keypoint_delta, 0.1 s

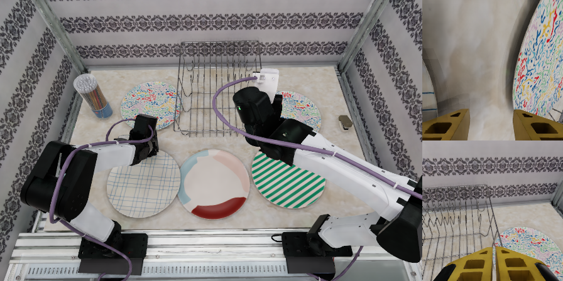R 132 536 461, 19 29 94, 98 -5 -18, 0. L -230 811 473, -7 77 63, -9 -63 77, 32. Camera 849, -1 87 50, 100 1 0

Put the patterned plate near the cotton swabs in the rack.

R497509511502503498502502498 L499500515493484512496495510
